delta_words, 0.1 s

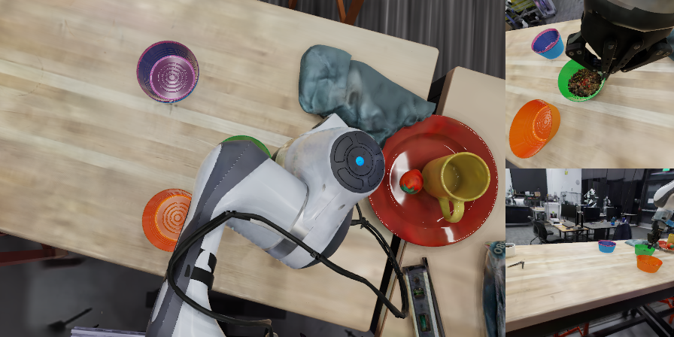R 37 767 39, -23 97 3, 97 23 -7, 2. Camera 823, 0 100 5, 100 0 0

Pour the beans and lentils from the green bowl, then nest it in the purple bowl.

R left 25 up 68 near 44 tipnear 2 tipright 11 close 2
